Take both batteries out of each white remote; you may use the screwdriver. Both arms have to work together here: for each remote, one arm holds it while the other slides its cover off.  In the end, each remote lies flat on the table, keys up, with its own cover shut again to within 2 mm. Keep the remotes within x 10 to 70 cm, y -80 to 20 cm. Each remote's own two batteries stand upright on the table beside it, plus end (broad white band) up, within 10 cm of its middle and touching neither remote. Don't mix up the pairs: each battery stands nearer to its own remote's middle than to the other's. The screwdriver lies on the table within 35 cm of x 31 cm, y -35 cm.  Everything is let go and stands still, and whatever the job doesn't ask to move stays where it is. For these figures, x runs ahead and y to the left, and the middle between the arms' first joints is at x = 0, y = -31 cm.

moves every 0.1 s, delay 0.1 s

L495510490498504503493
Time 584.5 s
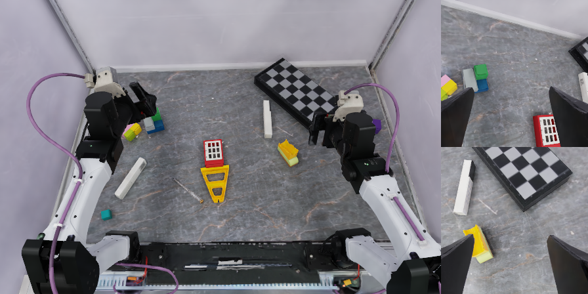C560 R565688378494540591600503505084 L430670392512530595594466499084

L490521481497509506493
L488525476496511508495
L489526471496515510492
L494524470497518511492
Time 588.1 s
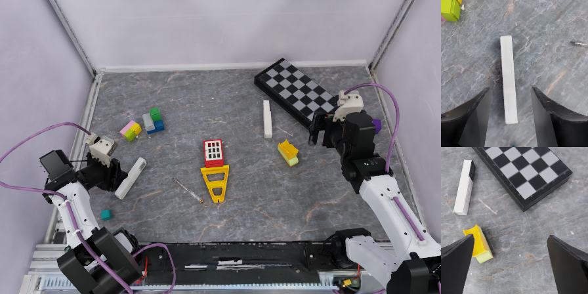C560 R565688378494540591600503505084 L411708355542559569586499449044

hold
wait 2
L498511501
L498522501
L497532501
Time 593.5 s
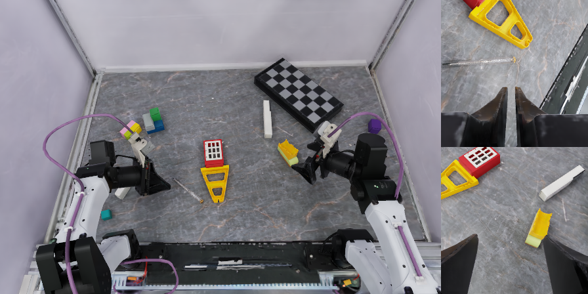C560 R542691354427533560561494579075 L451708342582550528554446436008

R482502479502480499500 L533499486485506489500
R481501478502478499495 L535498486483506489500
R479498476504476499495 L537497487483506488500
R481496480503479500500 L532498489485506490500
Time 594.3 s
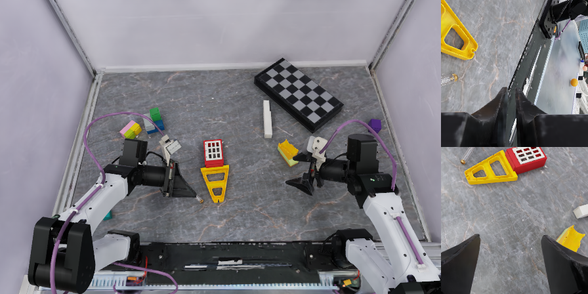C560 R533695343411535530529491595070 L473708333593536497529420448008

R480490477505476501500 L537494490483506490500
R482490480505479501500 L533494491485506492500
R481491478504478502495 L536494489484506492500
R481492476504478502495 L538491491485506492500
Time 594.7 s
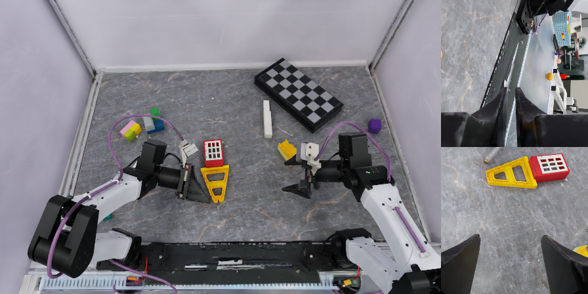C560 R529695338408536516512488598069 L483708329595528486520411460008

R482490478504480502500 L535492491487506492500
R484490480503480503500 L534492491487505493500
R486490481503482503500 L529490494489503493500
R486489482502483503500 L528490493490503494500
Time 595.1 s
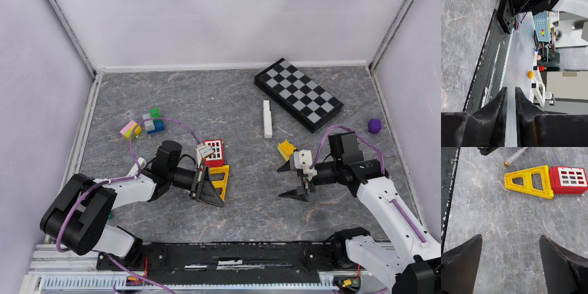C560 R525696334407537501495485599065 L493708326595520476513405472008

R487490482502485503500 L525492493491503494500
R489489485502488504500 L519492495493502495500
R490489486501488504500 L513492498496500496500
R489488487501488504500 L507493499498499497500
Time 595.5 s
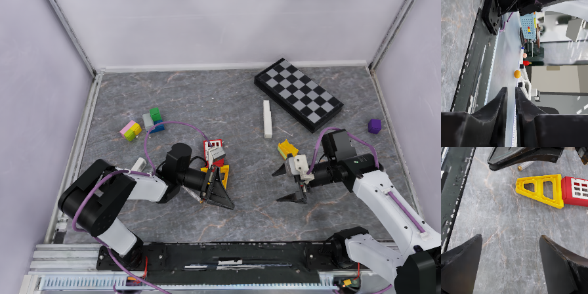C560 R523697331408538493486483598065 L499707324595514471508402480008

R488488486500487504500 L504494499
R488488486500488504500 L503497498
R489488486500488504500 L503500498
R489488486500488504500 L502501498
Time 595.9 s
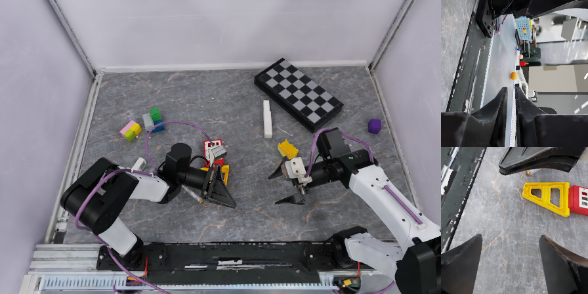C560 R521697328409539485477482596065 L500705324595512471506402480008

R491488488500491504500 L502501498
R493488490499493504500 L502502500
R495488492499496505500 L502502501
R496488493499496505500 L502501503
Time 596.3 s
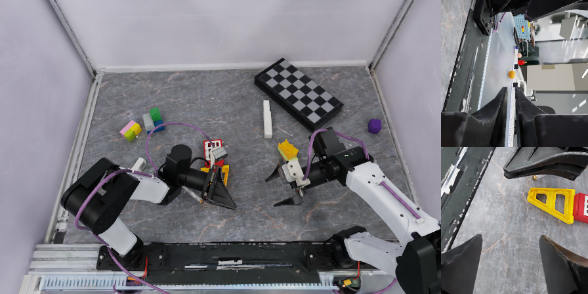C560 R520697327410540480471481594065 L500705323595511470505402481008

R496488494498496505500 L501501503
R496488494498497505500 L501501502
R496489495498497504500
R497493496499498503500
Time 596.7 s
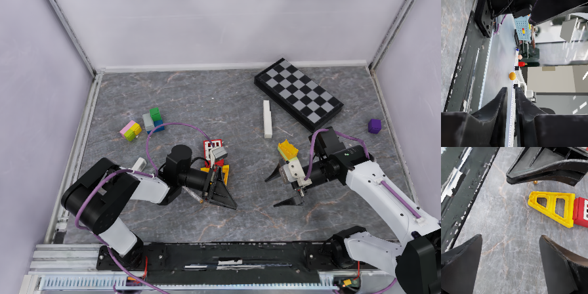C560 R519695326410538478470481593065 L500705323595512471506402481008

R498495498
R499499499
hold
hold
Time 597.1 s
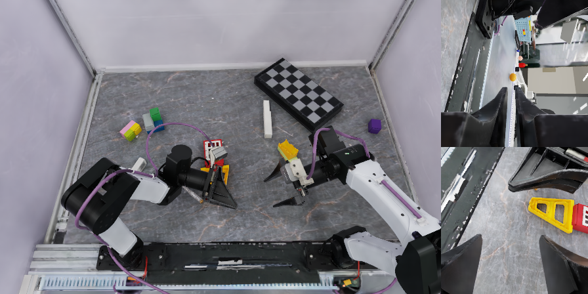C560 R518694325409535477469481593065 L500706324595512472506402481008

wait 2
L485502505505498505500
L471503510510495509500
L469502510511495509500
L464502514514493510506
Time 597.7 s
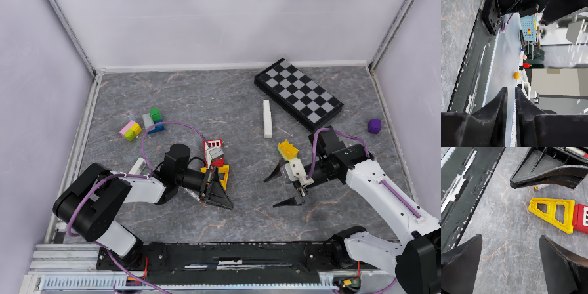C560 R518694325409535477469481593065 L496706324595517475511403477008

L462507514514494512506
L467508512511494512505
L463506513513494512500
L461506510515495513500
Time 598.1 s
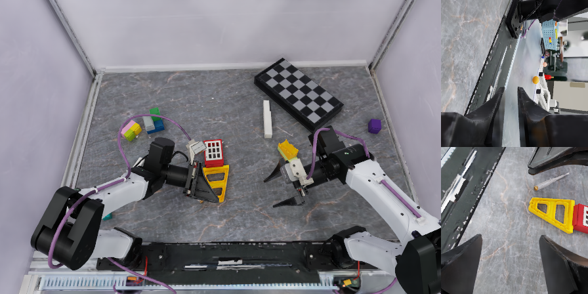C560 R518694325409535477469481593065 L486707329595529486523408467013

L465504509513496511500
L462502511515495512507
L460502510515495513507
L465501510513496511505
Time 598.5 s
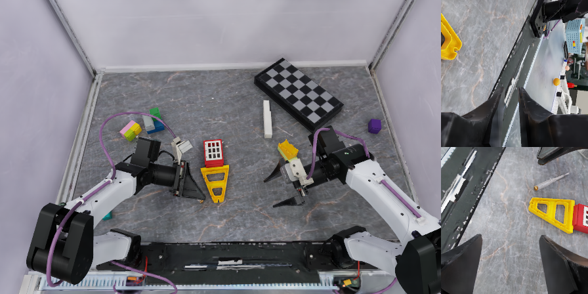C560 R518694325409535477469481593065 L473709333591542498538417458019

L463499512515495511500
L461500511515496512500
L466498511514496510500
L463497512515496511507
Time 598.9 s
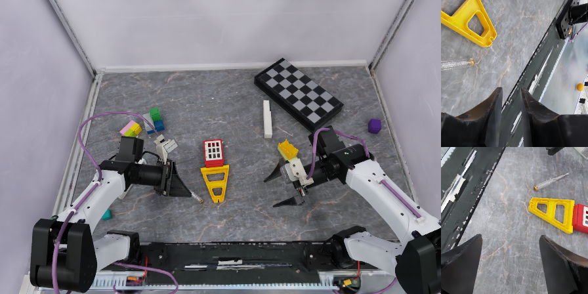C560 R518694325409535477469481593065 L463710337586550509548426453020

L462498512516496512507
L466497511514496511505
L463497513516495512500
L461496513517496512500
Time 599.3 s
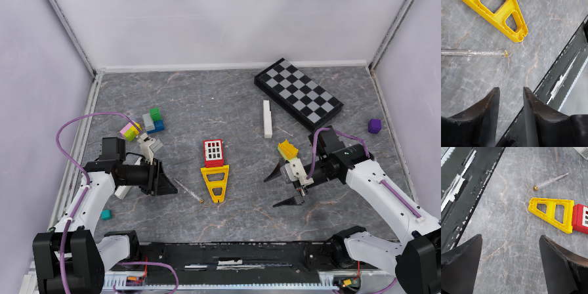C560 R518694325409535477469481593065 L453711340579558522559439448026

L466496513514496510500
L463496514515496512506
L462496515516496513506
L466495513515496511505
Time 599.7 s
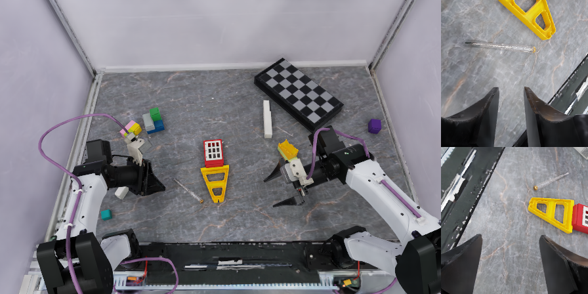C560 R518694325409535477469481593065 L440713344569563535570454445031

L462494515516495512500
L461495516517496513500
L466495514515496511500
L464495515516496512507
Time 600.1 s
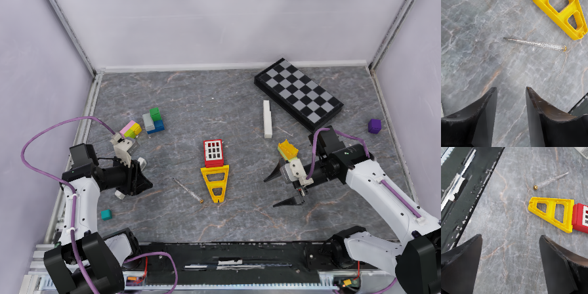C560 R518694325409535477469481593065 L430713348561564547577467446032

L466495515516496512507
L465496515515495512505
L476498511511497509500
L480499509510498507500
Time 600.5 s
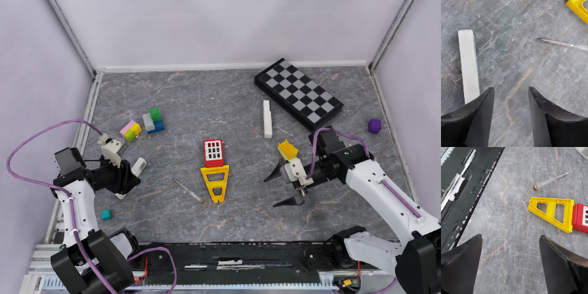C560 R518694325409535477469481593065 L420712351551564558583482447038

L482499508509499506500
L481498508508498506500
L484497507508498505500
L487498506507499504500
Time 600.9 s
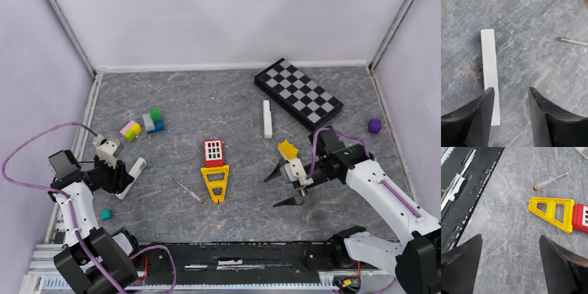C560 R518694325409535477469481593065 L415712353545563563585491449038

L488499505506499503500
L489498505506499503500
L489498506506499503500
L491499505505499502500
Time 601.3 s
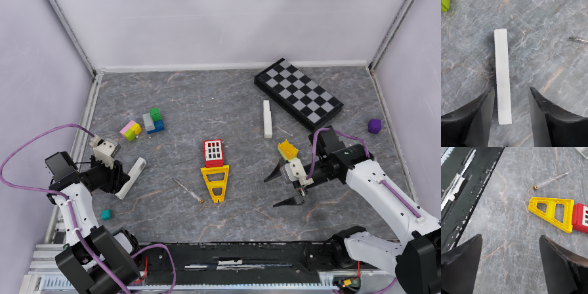C560 R518694325409535477469481593065 L412712355541562567587496450038

L494498504504499501500
L496498503503500500500
L498498501
L498498501
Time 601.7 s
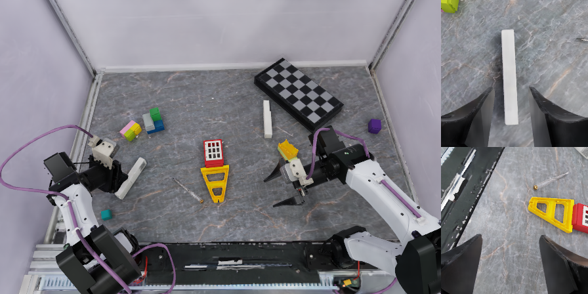C560 R518694325409535477469481593065 L410712355540561569587499451038

L499498501
L500498501
L501498501
L502498501
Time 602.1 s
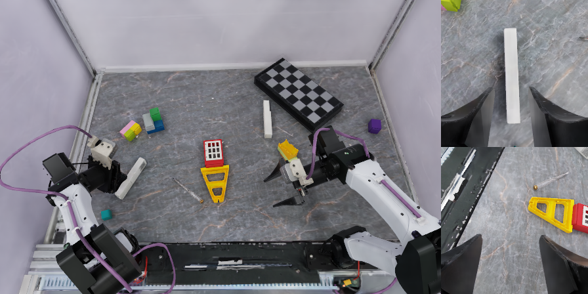C560 R518694325409535477469481593065 L409712355539561569587500451038

L502498501
L502498501
hold
hold
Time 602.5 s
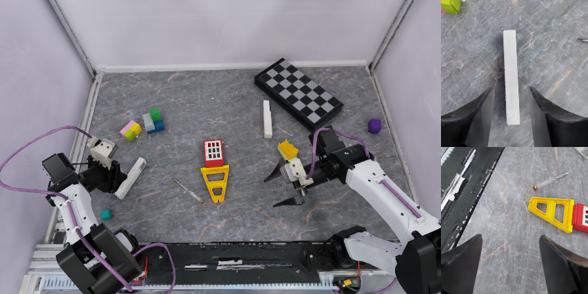C560 R518694325409535477469481593065 L410712356540560569587499451038

hold
hold
L500512500
L499525500
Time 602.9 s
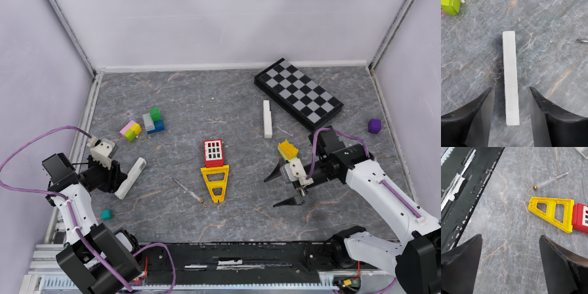C560 R518694325409535477469481593065 L410712356540560570587499450038

L500525499
L499525500
L496519504503500502500
L496521504503500502500
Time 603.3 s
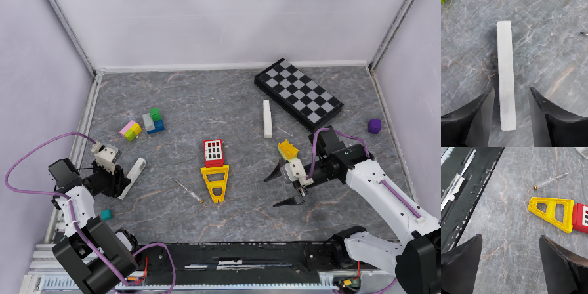C560 R518694325409535477469481593065 L411720355541560568587497450038

L497516502
L497512503502500502500
L497509504503500503500
L498511502
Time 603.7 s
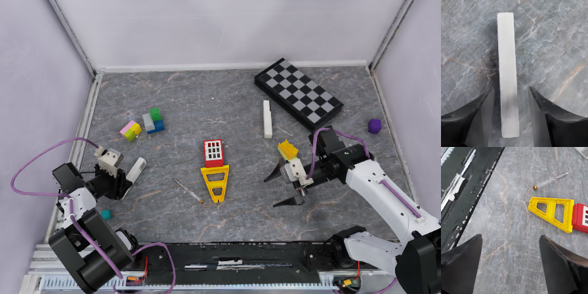C560 R518694325409535477469481593065 L410725355541560569587498450038

L499511501
L499510501
L499510501
L499510501
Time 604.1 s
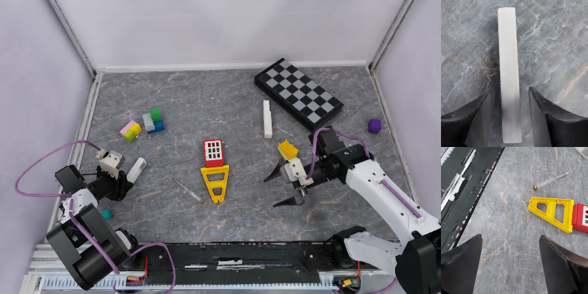C560 R518694325409535477469481593065 L410728355541559569587499450038

L499508501
L499505501
L499502500
hold
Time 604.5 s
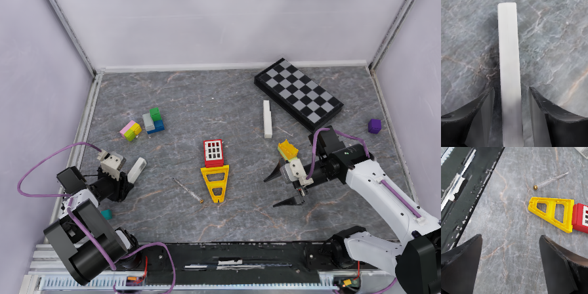C560 R518694325409535477469481593065 L410730356540559570587499450038

hold
L501502499
L501502499
hold
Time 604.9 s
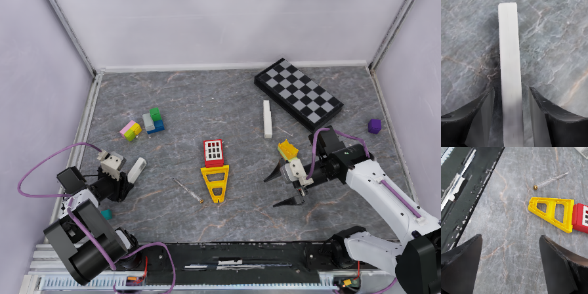C560 R518694325409535477469481593065 L410730356540559570587500450038

hold
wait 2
L500500500499499500495
L500500500499499500495
L500500500499499500491
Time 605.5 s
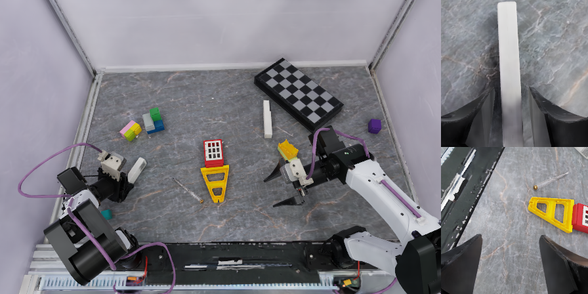C560 R518694325409535477469481593065 L410731356540559570587500450036

L499500500499499500491
L499500500499499500491
L499500500499499500491
L499500500499499500491
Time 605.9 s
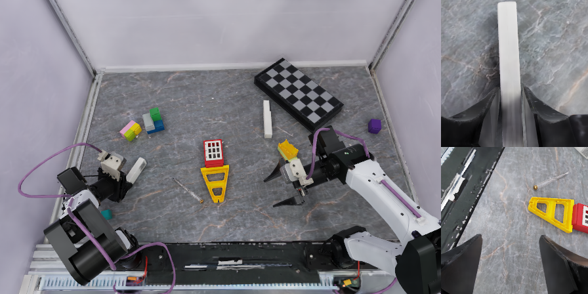C560 R518694325409535477469481593065 L410731356540559570587500451024

L499500500500500500491
L499500500500500501491
L499500500500500501495
L499500500500500501495
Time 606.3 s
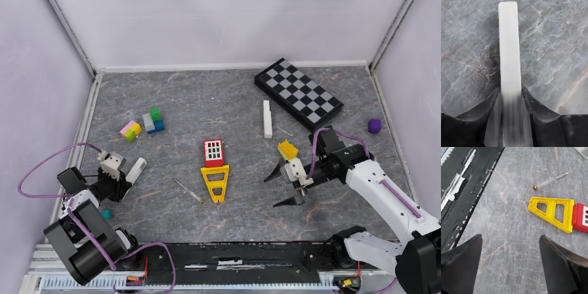C560 R518694325409535477469481593065 L410731356540559570587499451020

L504486498499501499495
L508472496498502498505
L513458496498502496500
L511462498498502496500
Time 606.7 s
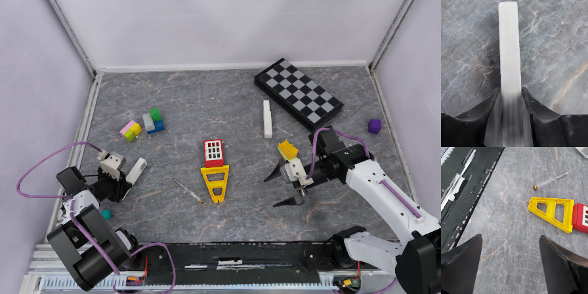C560 R518694325409535477469481593065 L411727355540560569587499451020

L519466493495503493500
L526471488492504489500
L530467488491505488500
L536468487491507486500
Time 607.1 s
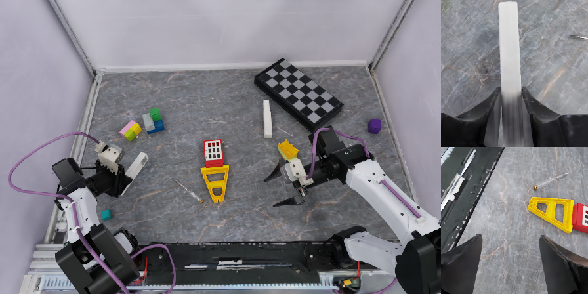C560 R518694325409535477469481593065 L415717354544560567585495448020

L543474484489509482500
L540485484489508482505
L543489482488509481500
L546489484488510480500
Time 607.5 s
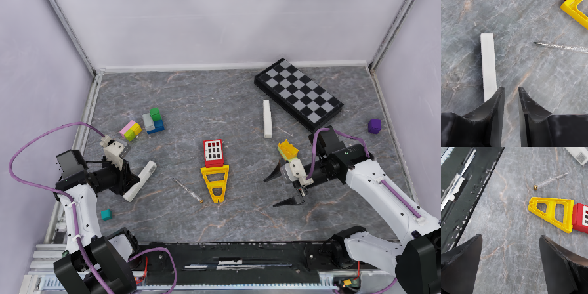C560 R518694325409535477469481593065 L424711350555560558580482443014

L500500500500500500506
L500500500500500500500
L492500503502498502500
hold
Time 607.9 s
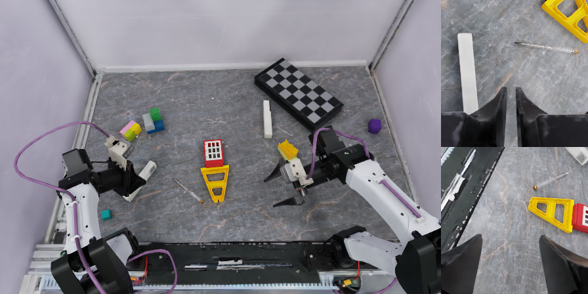C560 R518694325409535477469481593065 L429711348559560553578474443009

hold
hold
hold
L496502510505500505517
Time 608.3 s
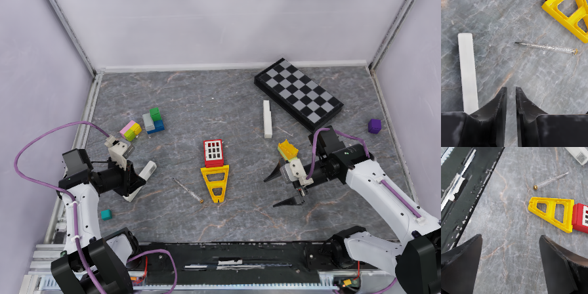C560 R518694325409535477469481593065 L429711348560560553578474442009

L492503518508499508517
L489505523510497511513
L490504519508496508500
L489503518507496507519
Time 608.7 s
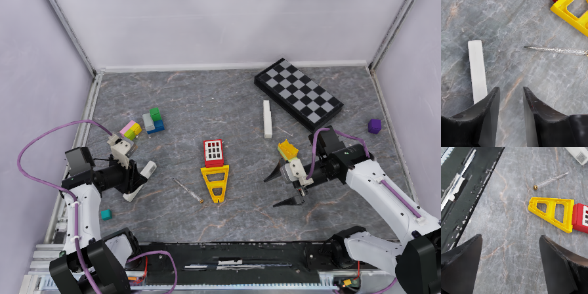C560 R518694325409535477469481593065 L428712352556561556578483440025

L489502517506495506519
L490503516506496506513
L492505514504496505500
L492504513504496505500
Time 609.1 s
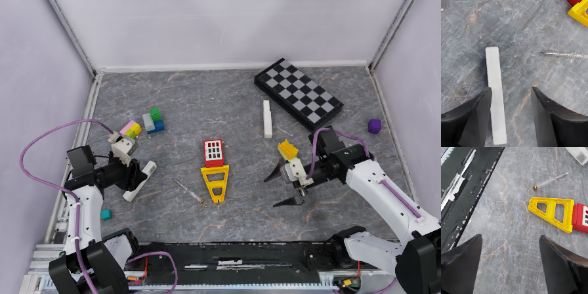C560 R518694325409535477469481593065 L425712356551560561580493441044

L492504512504496504500
L493504512503496504500
L493505510503496503500
L495503508502497502500
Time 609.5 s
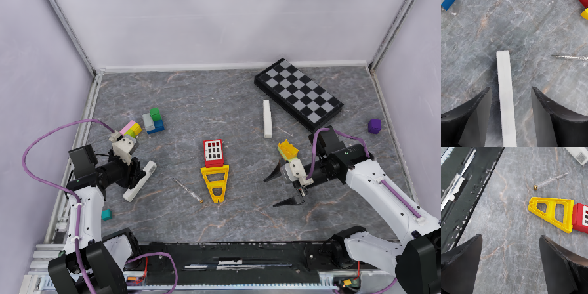C560 R518694325409535477469481593065 L424712359547560565581499441044

L496503505501497501500
L497503504
L498503503
L498503502
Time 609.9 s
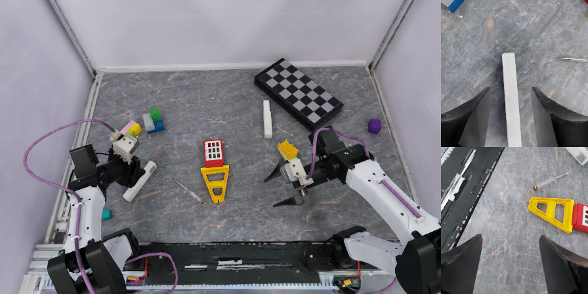C560 R518694325409535477469481593065 L423713361545559566582502442044

L499503501
L499502500
hold
hold
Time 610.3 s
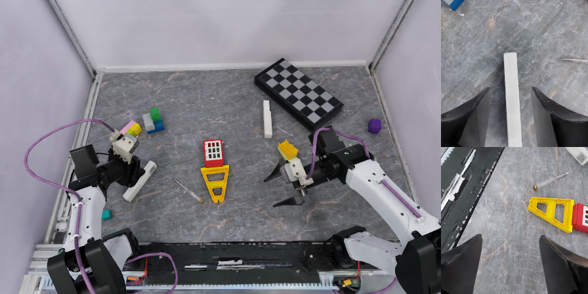C560 R518694325409535477469481593065 L423713361545560567583501444044

hold
L494509490
L489518480500501500500
L489519479
L494518481502504499500
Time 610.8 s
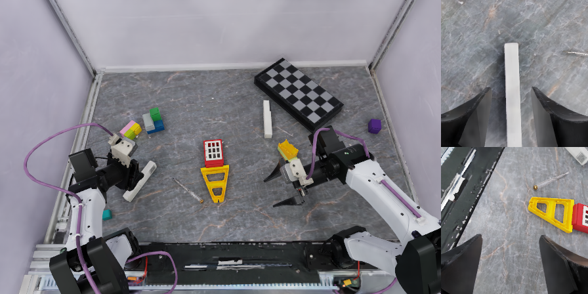C560 R518694325409535477469481593065 L420718358542561567584500447044

L500515487503507499500
L502516488503507498500
L502510493503506499500
L504507497505505499500
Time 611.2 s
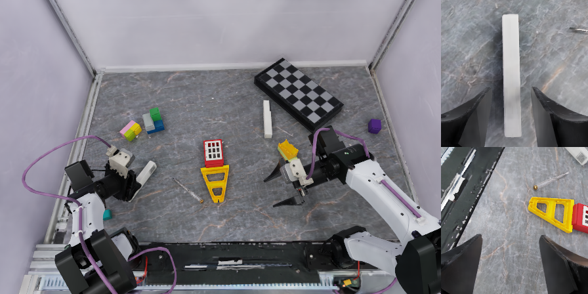C560 R518694325409535477469481593065 L418725353543563565584499446044

L504505501506505499500
L504506502505504499500
L503505503504504499500
L502503504505503499500
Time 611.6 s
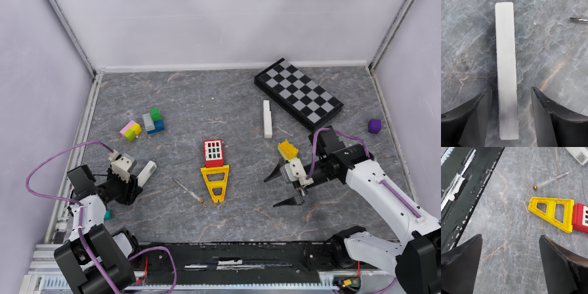C560 R518694325409535477469481593065 L418729352544563565583499445044

L502503503505503499500
L503504502504503499500
L503502503504503499500
L502499503504503499500
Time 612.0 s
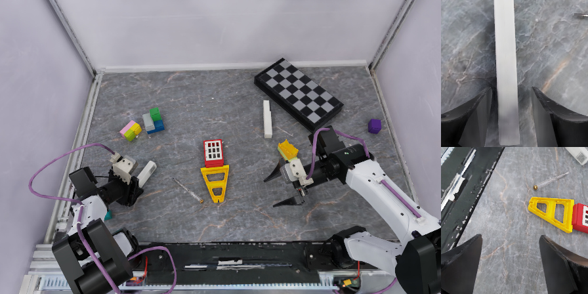C560 R518694325409535477469481593065 L418731352543563565583499445044

L502497503504503499500
L503496502504503498500
L503496501504503498500
L504496501503503498500
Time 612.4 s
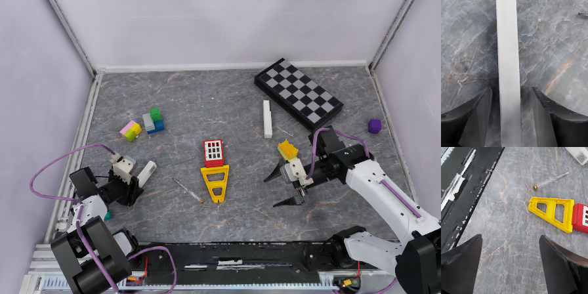C560 R518694325409535477469481593065 L418732352543562565583500445044

L504496500503503498500
L504496500503503498500
L503497500502502498500
L502498500
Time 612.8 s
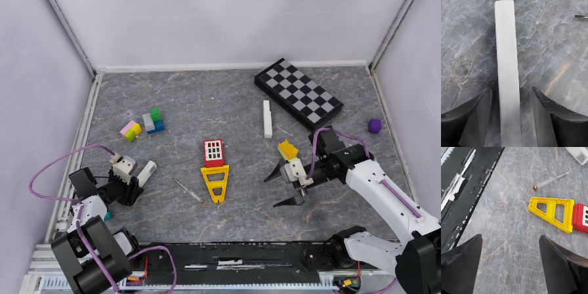C560 R518694325409535477469481593065 L418731353545560566582501443044

L502500499
hold
hold
hold
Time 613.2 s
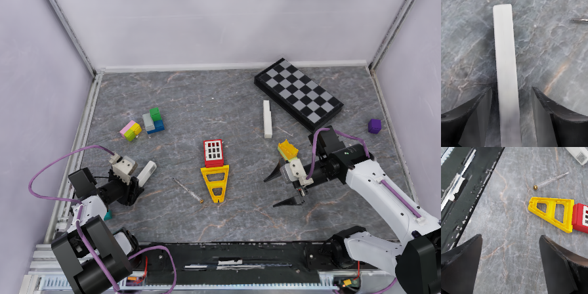C560 R518694325409535477469481593065 L419730353546559566582501442044

hold
L500501499499500500495
L500501499499500500495
L499500500499500501491
L499500501500500501491
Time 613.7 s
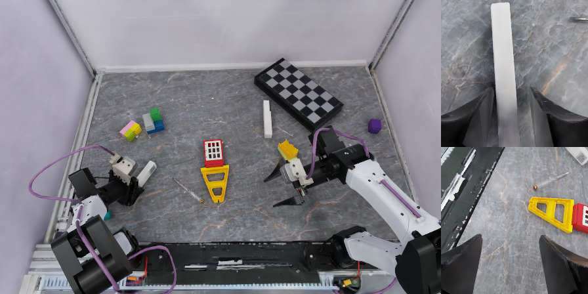C560 R518694325409535477469481593065 L419731352547559566582500442039

L499499501500500501491
L498499501500500501491
L498499501500500501491
L498499501500500501491
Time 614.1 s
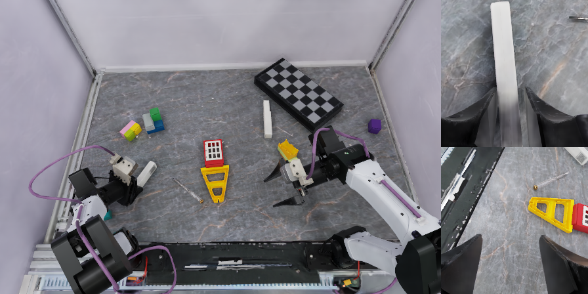C560 R518694325409535477469481593065 L419731352547559565582499442027

L498499501500500501491
L498499502500499501491
L498499502500499501491
L498499502500499501495
